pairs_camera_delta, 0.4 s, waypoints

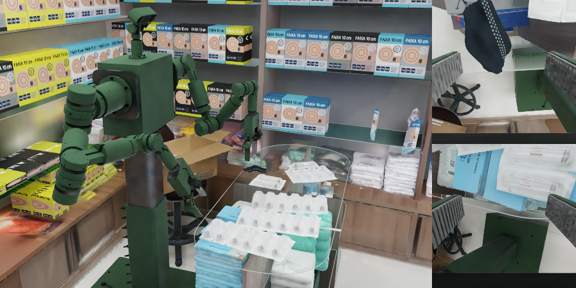R -51 225 1602, 40 67 62, -14 71 -69, 85. L 166 64 2102, 0 94 35, -41 32 -86, 85. Base. Camera 858, 0 -94 -34

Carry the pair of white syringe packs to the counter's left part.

R: position x=+0 y=+0 z=+0 rotation rx=-0.1 ry=+0.0 rz=+0.0 | L: position x=+0 y=+0 z=+0 | base forward=+12 left=-16 turn_left=+0.0
